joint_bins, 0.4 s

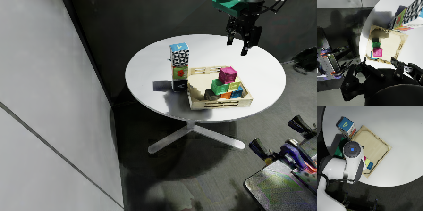R joints 23 5 -18 -128 5 134 104, 538 56 270, 2 3 -100, 98 -19 1, 88. Camera 139 542 568, 66 -24 -71, -42 -90 -9

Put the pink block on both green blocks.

128 129 128 128 129 128 127 255
